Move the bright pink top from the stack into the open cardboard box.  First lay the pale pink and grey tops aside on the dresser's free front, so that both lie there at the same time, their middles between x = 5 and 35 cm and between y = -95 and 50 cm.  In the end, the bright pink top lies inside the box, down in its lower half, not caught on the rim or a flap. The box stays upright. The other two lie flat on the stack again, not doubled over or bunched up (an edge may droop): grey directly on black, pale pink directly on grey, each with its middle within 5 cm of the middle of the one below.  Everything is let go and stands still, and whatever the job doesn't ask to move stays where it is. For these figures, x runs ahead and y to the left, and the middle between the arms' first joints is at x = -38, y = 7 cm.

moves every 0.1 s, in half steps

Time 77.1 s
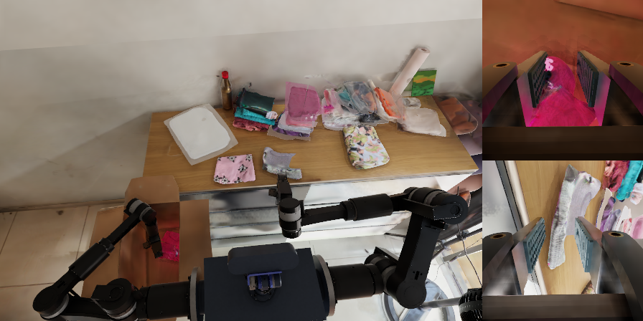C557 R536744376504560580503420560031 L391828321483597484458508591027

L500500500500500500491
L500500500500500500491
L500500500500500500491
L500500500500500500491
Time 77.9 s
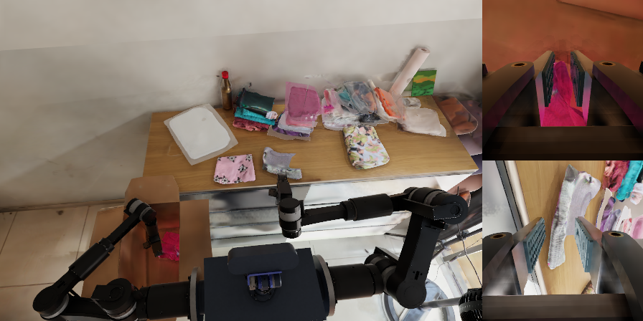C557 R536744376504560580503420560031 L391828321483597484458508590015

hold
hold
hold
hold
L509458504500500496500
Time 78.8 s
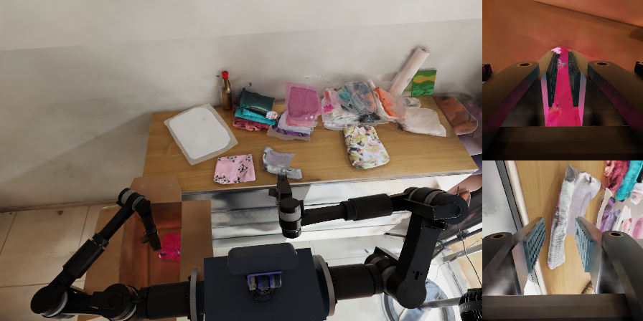C557 R536744376504560580503420560031 L398807322491598481458514590010

L544406502495498485500
L548410499496498483506
L500500500500500500500
L500500500500500500500
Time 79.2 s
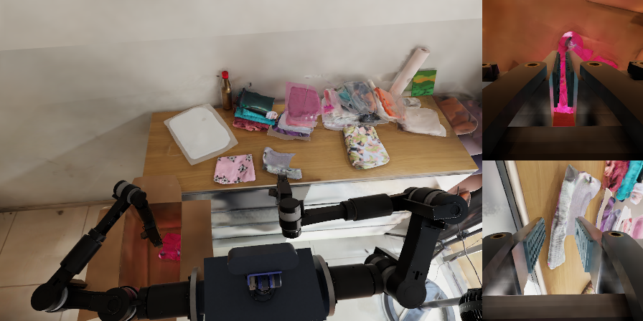C557 R536744376504560580503420560031 L403797322497598479459518589005

L510482495497500497506
L508486501
hold
L500500500500498500506
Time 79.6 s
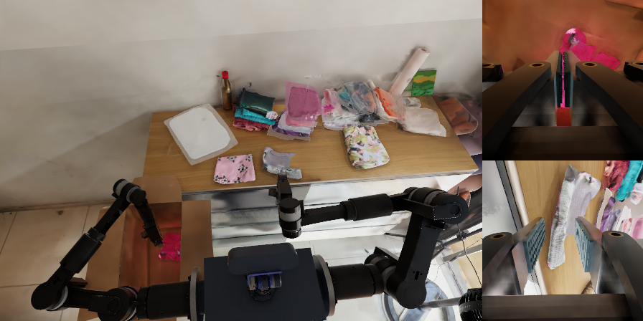C557 R536744376504560580503420560031 L404795322499598478460519590001

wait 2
L500500500500500500506
hold
L494512498501496503540
L490522498502494505540
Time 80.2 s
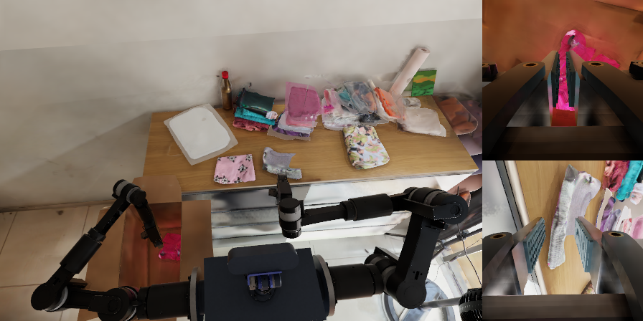C557 R536744376504560580503420560031 L403797322498598479458518589016

L488526497502494505540
L489526496500494504539
L489526496500492506526
L493520497500494504516
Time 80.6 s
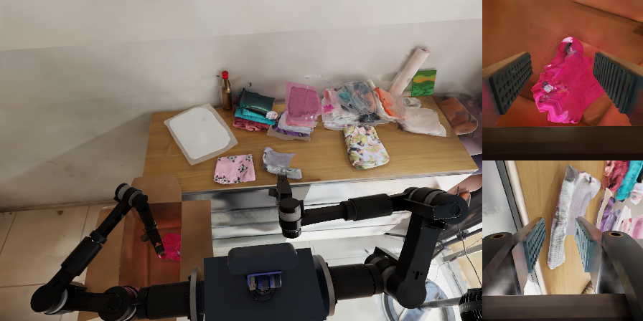C557 R536744376504560580503420560031 L401802321495598479453516587062

L492520499500496504505
L490524498500494504500
L491526496502494505500
L491524496502494505500
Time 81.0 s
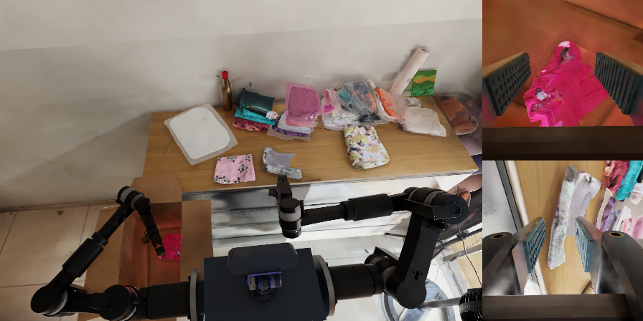C557 R536744376504560580503420560031 L399807321493598480449513585063

L491520496500496504500
L492518499500496504500
L494514500
L494514498499496502500
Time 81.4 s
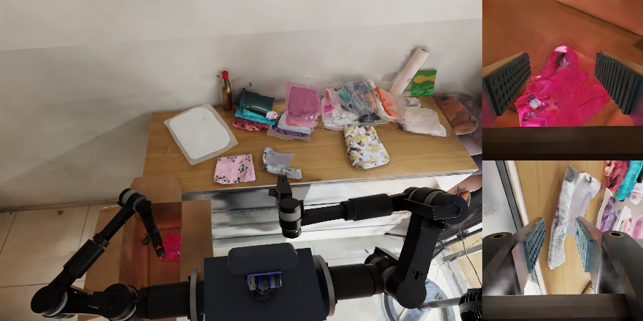C557 R536744376504560580503420560031 L397810321491598480446512583063

L494514498500496504500
L494512498
L496512499499498502500
L496510499499496502500
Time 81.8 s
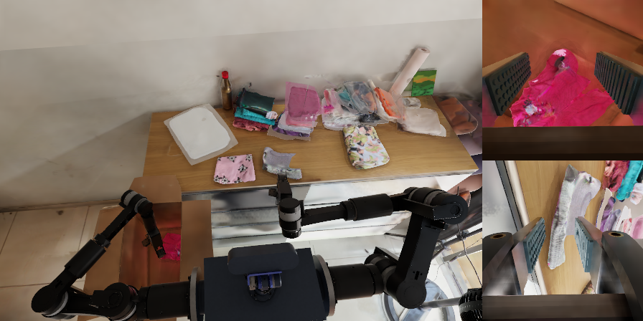C557 R536744376504560580503420560031 L397813320489597480444511582063

L496510499
L496508499501498503500
L498508499
L497506501
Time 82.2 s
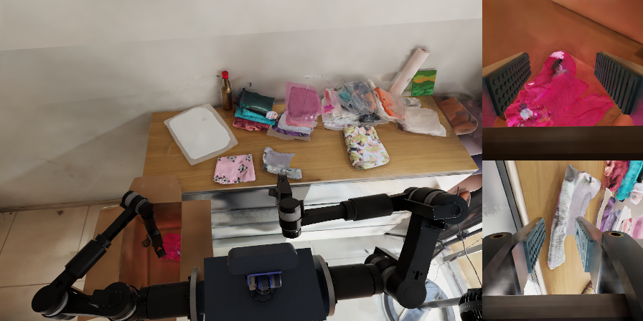C557 R536744376504560580503420560031 L396814320488597480442509581063

L497506501500498500500
L498506499
L496506499
L498504499501498503500
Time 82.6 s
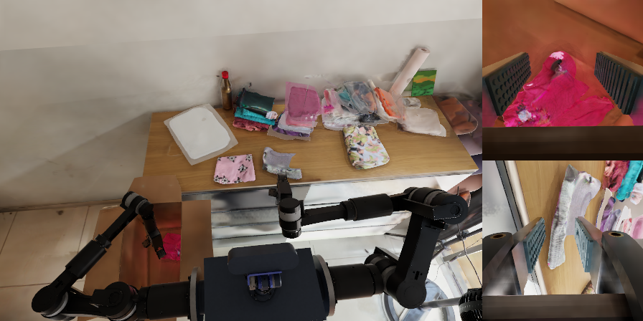C557 R536744376504560580503420560031 L395815320488597480441509580063

L498504499
L498504499
L498504499
L498504499
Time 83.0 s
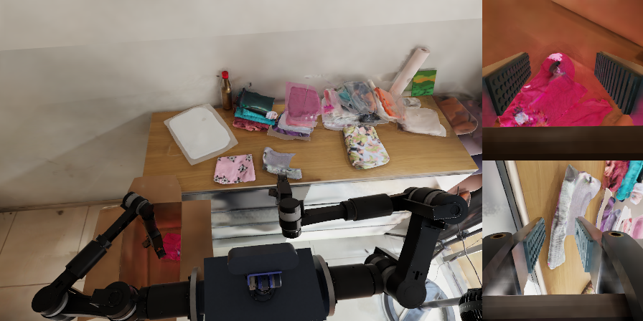C557 R536744376504560580503420560031 L395816320487597480441508580063

L498506499499498502500
L498506499
L498504499
L498504499
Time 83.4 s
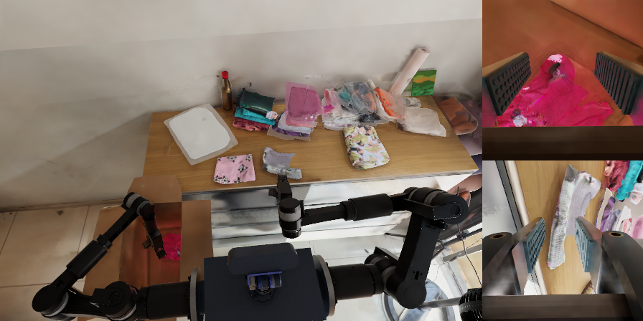C557 R536744376504560580503420560031 L395817320486597480440508580063

hold
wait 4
L502500501
L501498503500504500500
L501496503
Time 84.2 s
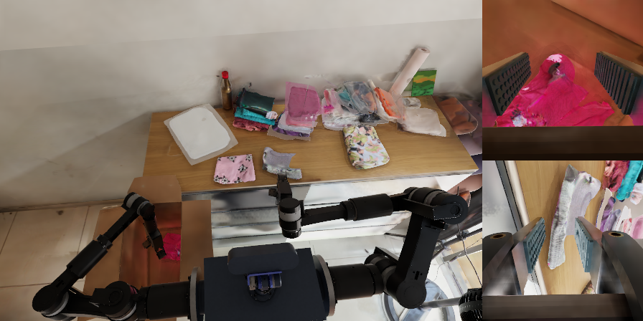C557 R536744376504560580503420560031 L395817320486597480441508580063

L501496503501504498500
L501496503501506498500
L501496503501506498500
L503496503
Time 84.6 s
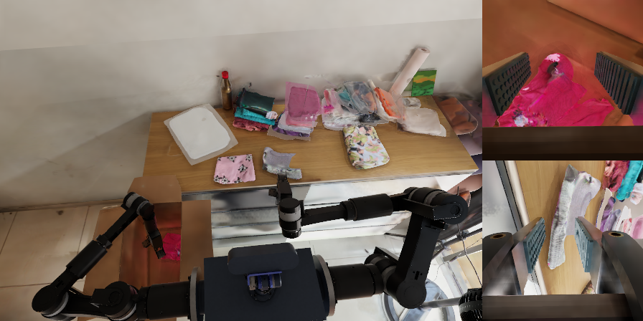C557 R536744376504560580503420560031 L395817321486597481444508583063

L503496503501504498500
L504496501499506497500
L502496501
L501496503501504498500
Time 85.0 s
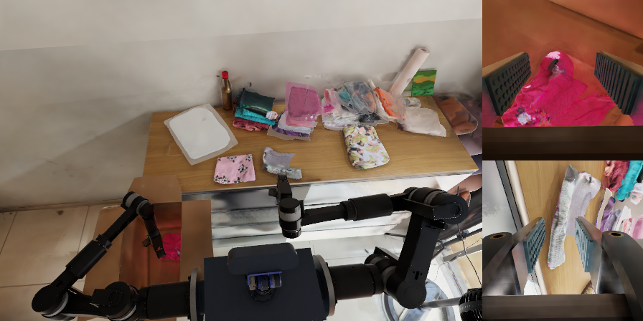C557 R536744376504560580503420560031 L395816321487597481447509584063

L503496503501506498500
L501496503501506498500
L501496503
L501496503500502500500
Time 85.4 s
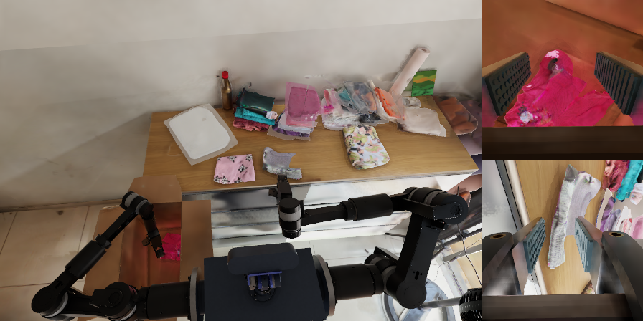C557 R536744376504560580503420560031 L395815322487598482450509586063

L503498503498504499500
L505498504499506497500
L503496503501506498500
L503496503501506498500
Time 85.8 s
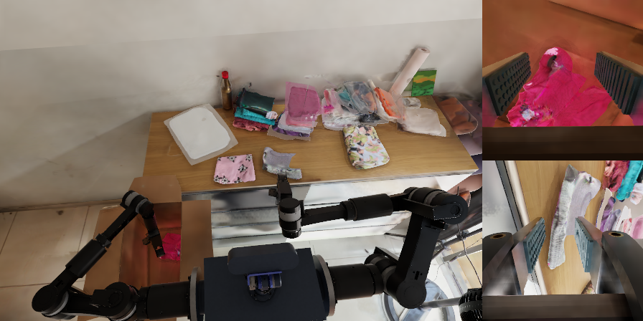C557 R536744376504560580503420560031 L396815322488598482454510588063

L504496501501506498500
L503498503
L503498503501504498500
L503496503499506497500
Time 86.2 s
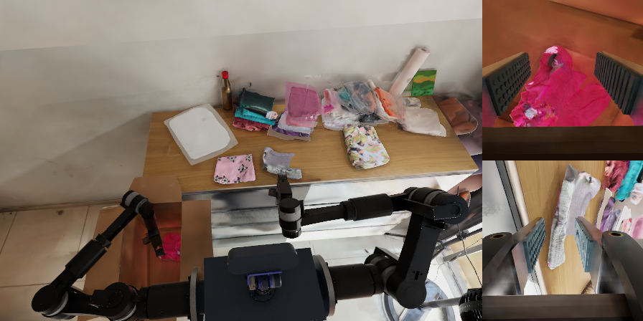C557 R536744376504560580503420560031 L397814323488598483457511590063

L503496503499506497500
L503498503501506498500
L503498503501506498500
hold
